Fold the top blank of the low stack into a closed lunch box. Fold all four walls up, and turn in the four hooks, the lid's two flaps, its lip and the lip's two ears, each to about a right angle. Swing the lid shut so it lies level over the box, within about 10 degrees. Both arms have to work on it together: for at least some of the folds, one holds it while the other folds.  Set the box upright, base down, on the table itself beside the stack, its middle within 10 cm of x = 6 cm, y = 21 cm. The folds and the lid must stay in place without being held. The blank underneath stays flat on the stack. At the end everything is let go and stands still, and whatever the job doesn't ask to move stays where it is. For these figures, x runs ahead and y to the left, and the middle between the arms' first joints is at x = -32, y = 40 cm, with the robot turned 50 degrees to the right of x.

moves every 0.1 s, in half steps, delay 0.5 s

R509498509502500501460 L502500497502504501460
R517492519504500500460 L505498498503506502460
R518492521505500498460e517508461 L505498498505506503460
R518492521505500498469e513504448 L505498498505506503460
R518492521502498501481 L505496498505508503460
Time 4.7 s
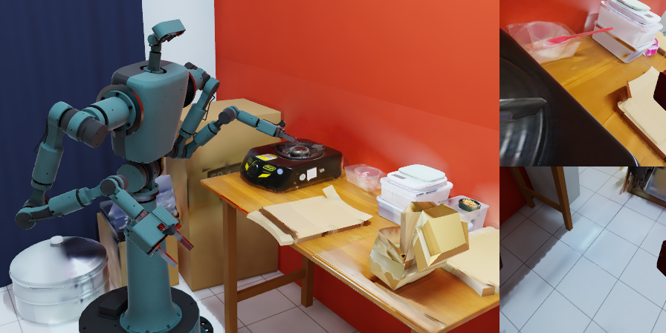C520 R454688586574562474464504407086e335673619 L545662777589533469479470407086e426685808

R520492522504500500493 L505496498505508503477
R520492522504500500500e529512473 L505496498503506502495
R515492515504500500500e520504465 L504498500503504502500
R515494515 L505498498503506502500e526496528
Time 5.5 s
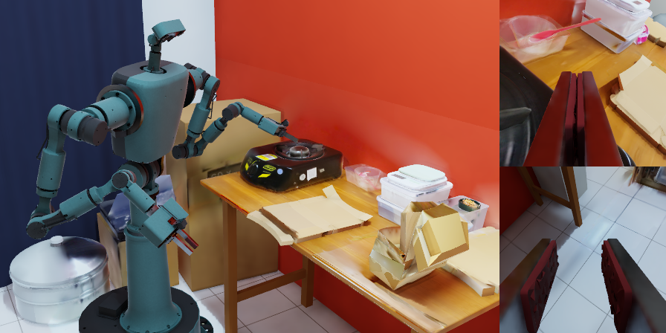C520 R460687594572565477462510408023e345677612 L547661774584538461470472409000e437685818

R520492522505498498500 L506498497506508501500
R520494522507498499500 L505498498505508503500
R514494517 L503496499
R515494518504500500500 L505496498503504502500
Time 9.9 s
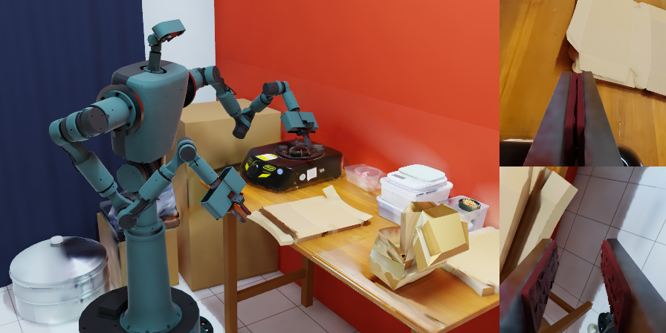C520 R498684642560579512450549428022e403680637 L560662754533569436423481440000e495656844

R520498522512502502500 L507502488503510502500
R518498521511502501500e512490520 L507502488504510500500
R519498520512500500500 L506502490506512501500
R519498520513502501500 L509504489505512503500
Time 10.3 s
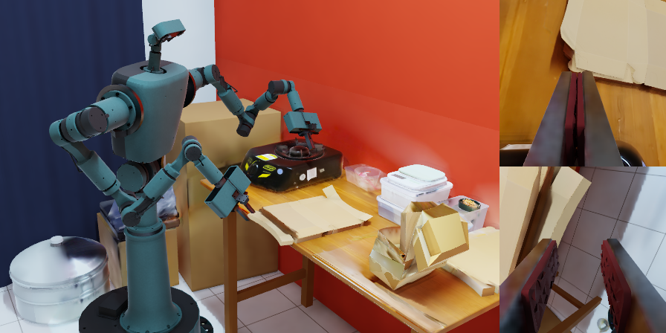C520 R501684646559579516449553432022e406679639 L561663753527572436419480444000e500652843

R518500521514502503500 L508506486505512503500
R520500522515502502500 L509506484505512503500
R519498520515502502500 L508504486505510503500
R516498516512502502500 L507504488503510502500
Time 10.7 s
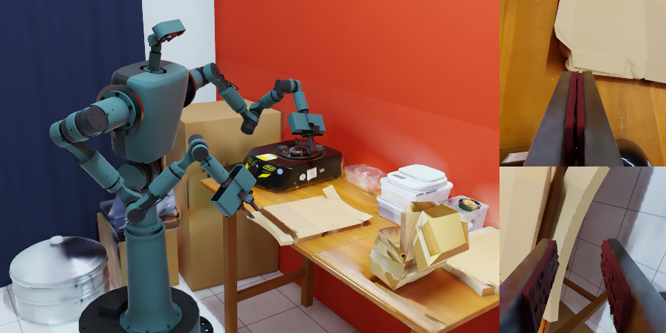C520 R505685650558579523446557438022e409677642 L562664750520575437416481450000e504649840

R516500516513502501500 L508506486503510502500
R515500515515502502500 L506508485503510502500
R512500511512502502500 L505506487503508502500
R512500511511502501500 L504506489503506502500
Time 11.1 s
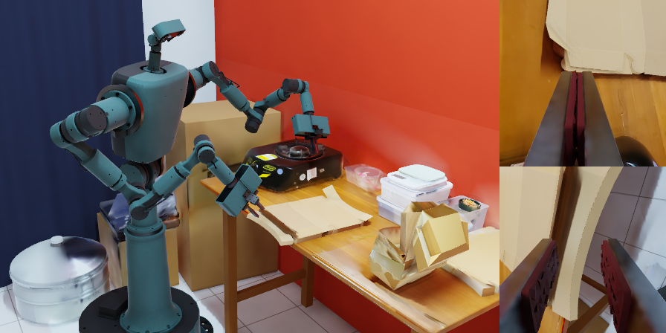C520 R509685655555577531443562446022e412675644 L564666747512578439412479457000e509646835

R510500510511502501500 L505506491502508501500
R509500508511500501500 L505506491502508501500
R507498504507500499500 L503502495
R505498503505502498500 L503502495
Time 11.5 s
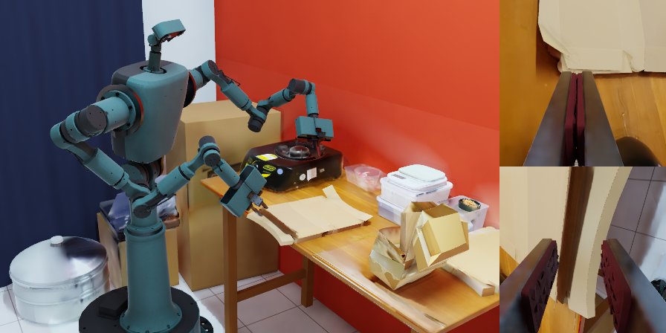C520 R511686658554576536441565452022e413674645 L565668744507580440411478461000e512644832

R505500503507502499500 L503504495501504498500
R505500503507500499500 L501504494
R505498503506500501500 L502502497502502501500
R506498501 L502504497
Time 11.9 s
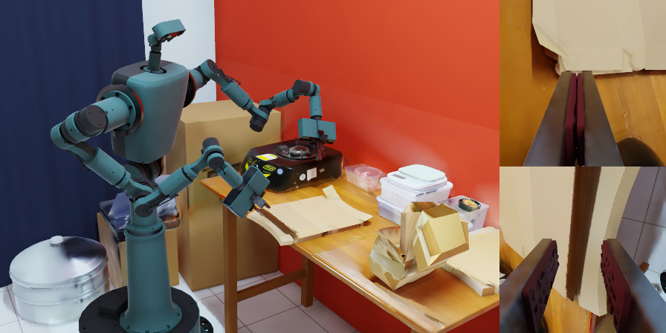C520 R513687660553574541440567457022e415673646 L566670742503580441409477464000e514643829

R504498500505502498500 L502502497
R504498500507502499500 L502502497501504498500
R504500500 L502504497
R503500502504502500500 L502502497
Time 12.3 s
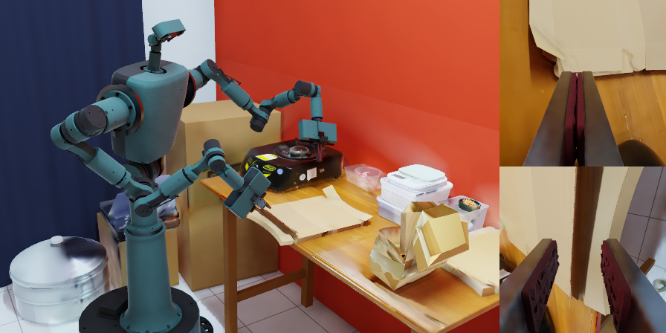C520 R514687661553573544439568460022e415673646 L566671741502581441409477465000e515643827

R505498503507502499500 L502502497500502500500
R505498503505500498500 L503504495
R504500500504500500500 L503504495502504501500
R504500500504502500500 L502502497
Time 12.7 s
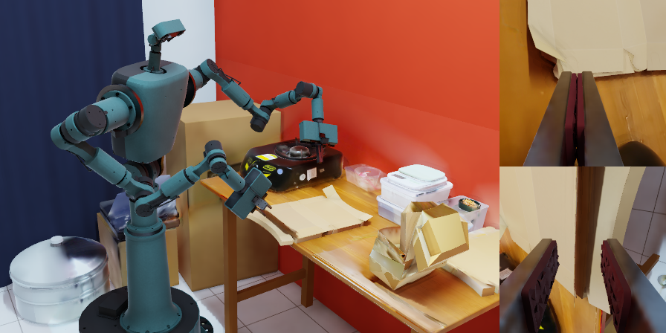C520 R514688661552572546438569463022e415673646 L567672740501581442409477467000e515643826

R504498500 L502500497
R503496499
R503496499
hold
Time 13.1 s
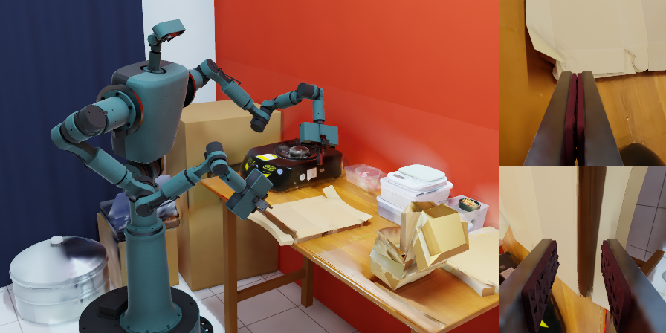C520 R515688662551571548437569466022e416673646 L567674739500582442408477467000e516643825

hold
hold
hold
R508508502 L502512501
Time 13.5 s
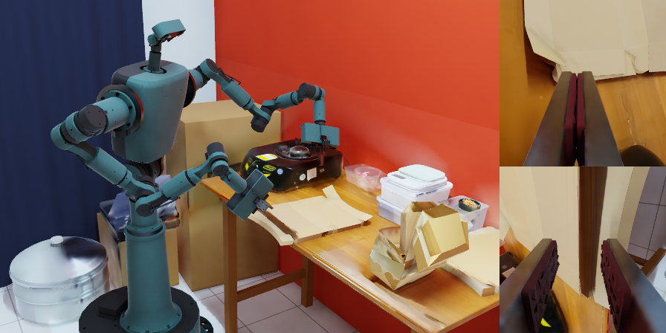C520 R515688663552570549436570467022e416673646 L567674738499582442408476468000e516643824

R515518506 L506522501
R517520507 L507528504
R517518507503500499500 L507526504
R518520508 L506526501
R515516506 L504522500
R512512507 L506522501
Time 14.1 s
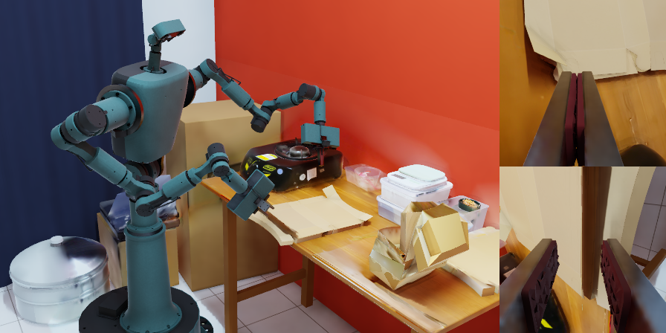C520 R517690663552570549436570468022e416673646 L568676738499582443408477469000e516643823

R512512507 L507524499
R513514505 L508526498
R513514505 L508526498
R512514507 L508528498
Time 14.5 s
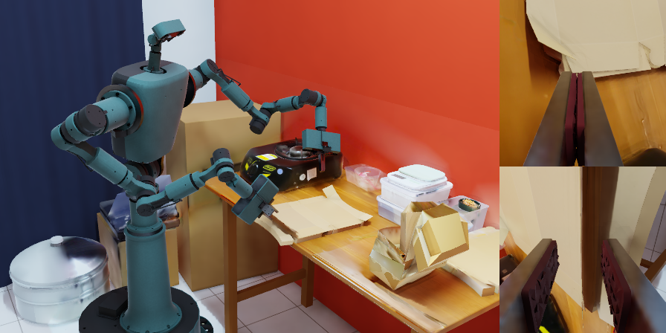C520 R520693665552569550437571468022e417672646 L569681739499582443408477469000e515645823

R509510505 L505518498
R505506503500500500494 L506516494
R505506503500500500494 L509522491
R505506503 L511524492
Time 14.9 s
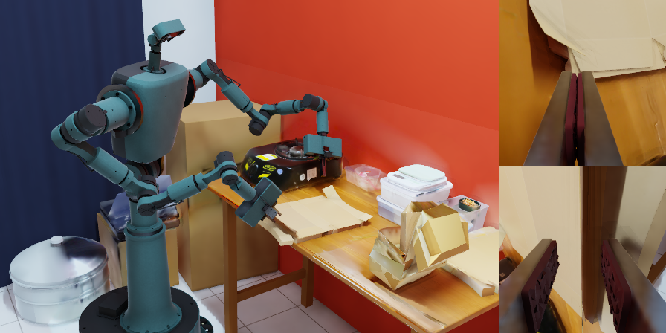C520 R523697667552569550437571468022e418672645 L571687738499582443408477469000e515647821

R505506503 L509522491
R504504500 L506514494
R503502499500500500483 L507512488500502500500
R500500500500500500483 L512514484
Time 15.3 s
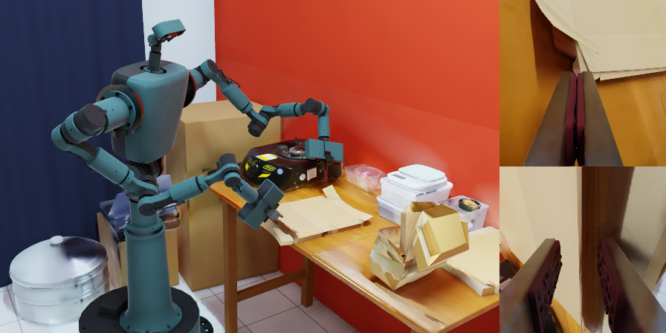C520 R525698667552569550437571468017e418672645 L573691738499582443408477468000e514648820

L511514481
L509510484
L500498484
L495488481
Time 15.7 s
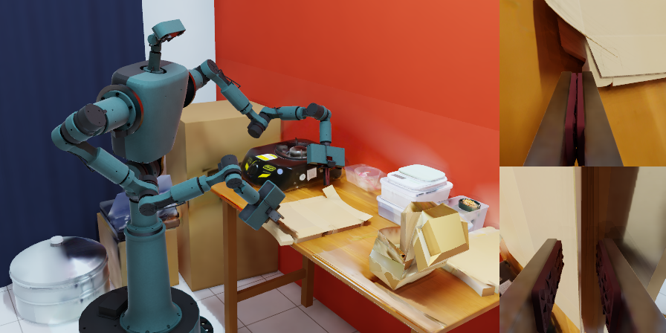C520 R526699668552569550437571468003e419672645 L574695736499582443408477469000e515648817

L495488481
L493492480
L491494475
L493494476
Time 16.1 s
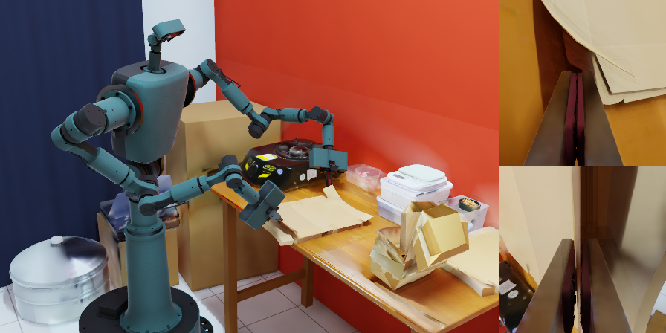C520 R526699668552569550437571468001e419672645 L576697732498582443408477469000e516648813

L495498476
L494500474
L495500476
L500504484
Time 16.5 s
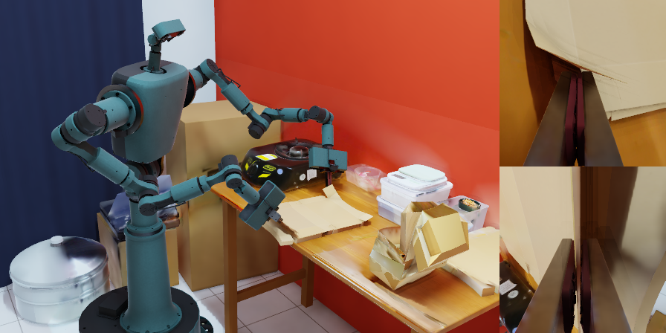C520 R526699668552569550437571468001e419672645 L574695728499582443408477469000e516648811

L505506487
L505504491
L503500495
L496494507
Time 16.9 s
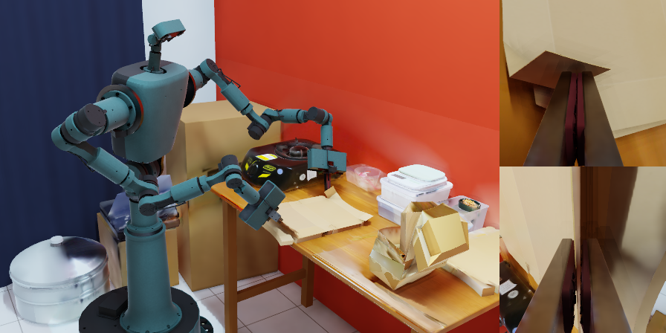C520 R526699668552569550437571468001e419672645 L573695722498582443408477470000e516648808

L489490519
L487490523
L488492525
L490490522
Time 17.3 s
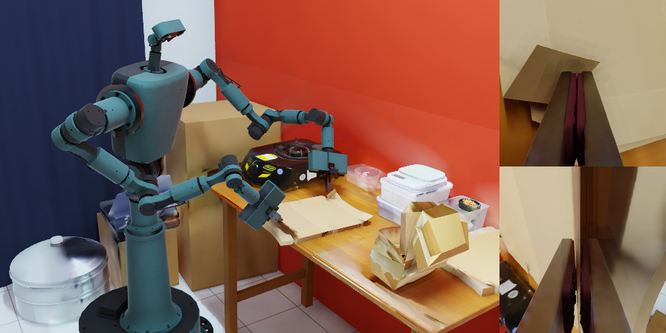C520 R526699668552569550437571468001e419672645 L573695720499582443408477469000e516648807

L490490522
L489492519
L493496512
L496496511
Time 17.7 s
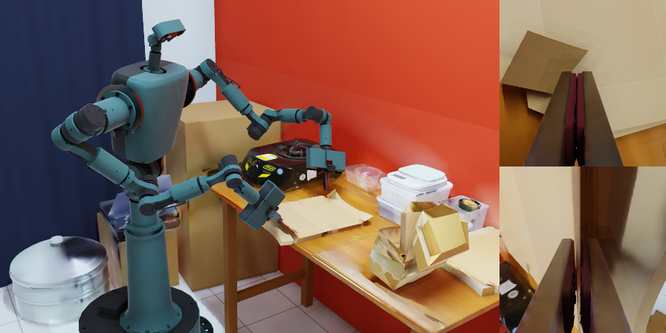C520 R526699668552569550437571468001e419672645 L571693724499582443407477470000e516649810

L495494513
L494494515
L493494512
L494496510
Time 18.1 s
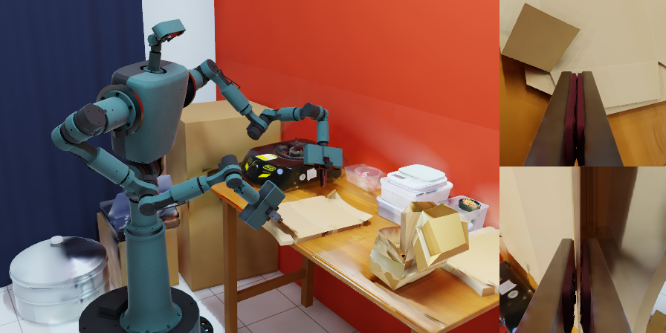C520 R526699668552569550437571468001e419672645 L569692727499582443407477470000e514650814

L495496509
L495496509
L495496509
L496496507
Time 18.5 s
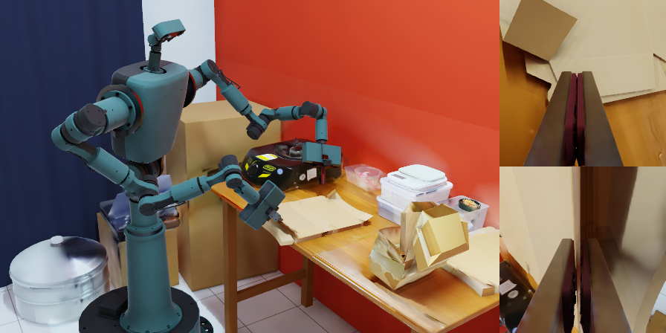C520 R526699668552569550437571468001e419672645 L568690730499582443407477470000e514650816

L497496505
L496498507
L496498507
L497498505
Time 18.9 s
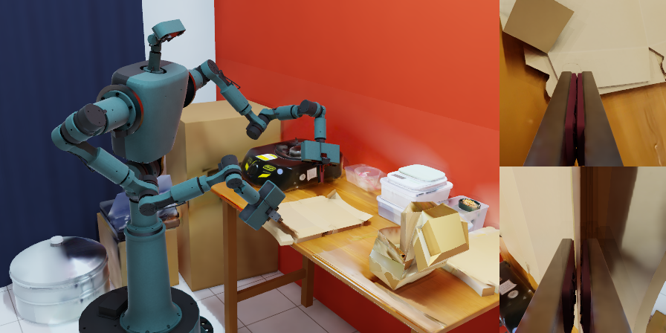C520 R526699668552569550437571468001e419672645 L567689732499582442407477470000e513650818

L497496505
L496496507
L498498508
L497498505
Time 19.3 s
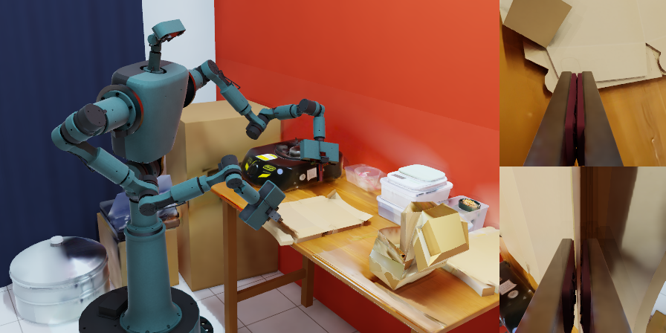C520 R526699668552569550437571468001e419672645 L566689733499582443407477470000e513650819

L497498505
L497498505
L498498503
hold
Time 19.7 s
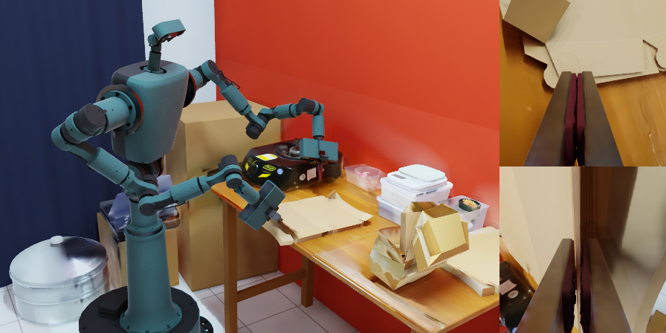C520 R526699668552569550437571468001e419672645 L566688735498582442407477470000e512650820

hold
hold
R501496498504500500499 L501488498500498500500
R501494498509500500499 L500476496499494502500
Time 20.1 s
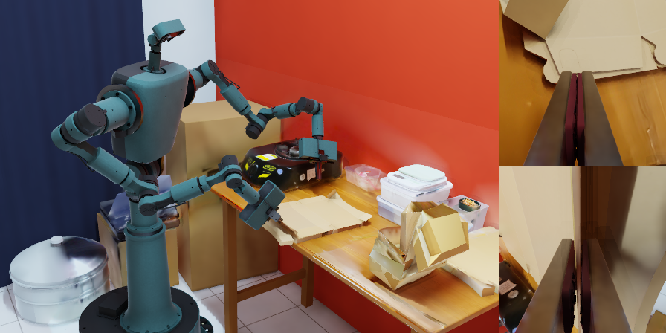C520 R526699668552569550437571468001e419672645 L565688736498582442407477470000e512650821

R500494500511500501499 L501474494499494502500
R501494498511502501499 L502472492499494502500
R501494498511502501499 L502472492501494503500
R498496499511500501499 L503472495501494503500
R499496497511500501499 L503478495499494502500
R501494498511500501499 L501478494499494502500
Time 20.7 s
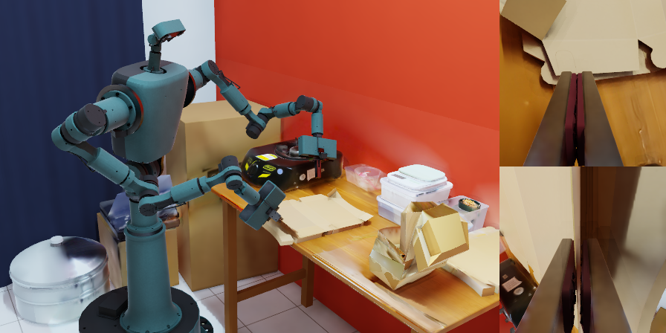C520 R526698668552566554436572472001e419672644 L565684735499582442409476467000e513650821

R500494500511500501499 L500474491499494502500
R500494500511500501499 L500472488499494502500
R499496497512502502499 L500474488500494504500
R499494497512502502499 L500474488501494503500
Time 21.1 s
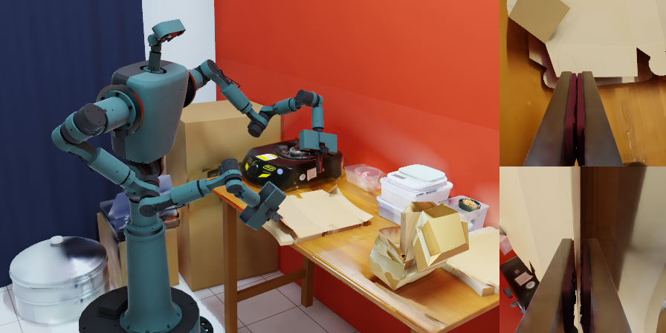C520 R526697667552562559436573479001e420672643 L566679734500582442411474462000e514648820

R501494498513500501499 L501472489499492502500
R500496500509500500499 L501482494
R498496499508500502499 L499484490499496502500
R500496500511502501499 L498478487501494503500
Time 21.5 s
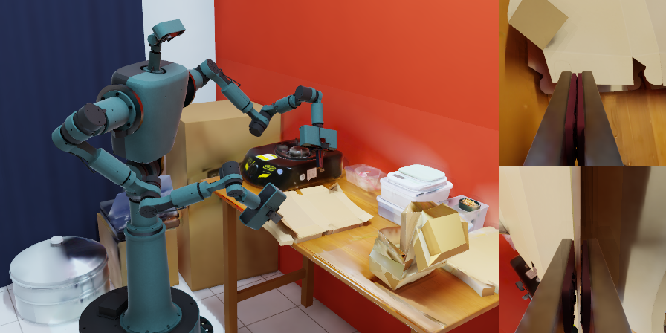C520 R526695667551557564434574486001e420672642 L566672732502581442414472458000e516646818

R501494498513502501499 L499476486501492503500
R498494499514500503499 L499476486498492503500
R498496499514502503499 L498476487498492503500
R500496500511502501499 L497480489499494502500
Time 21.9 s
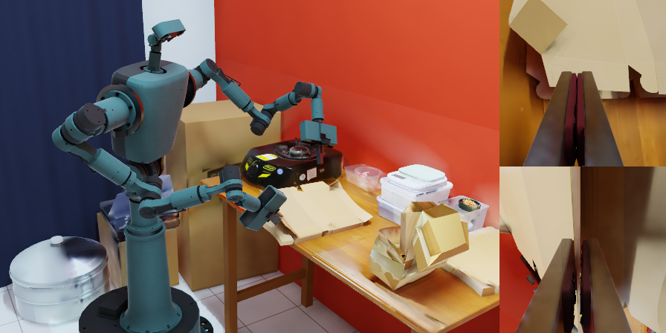C520 R525694667551553568434575491001e420672641 L566669730503581442416470454000e517645817

R500496500511502501499 L496482486501494503500
R501494498515502502499 L495480484501492503500
R498494499515502502499 L495478484499492502500
R498494499515502502499 L494478483498492503500
